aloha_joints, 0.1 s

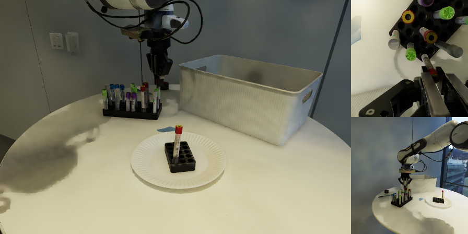R joints 5 14 -6 -98 1 114 33, 633 -12 104, 0 0 -100, 57 82 0, 15. Camera -57 -355 346, 83 34 -44, 39 -92 3
[0.083, 0.252, -0.108, -1.718, 0.009, 1.981, 0.577, 0.18]

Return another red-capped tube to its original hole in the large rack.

[0.083, 0.255, -0.108, -1.722, 0.009, 1.987, 0.573, 0.00]
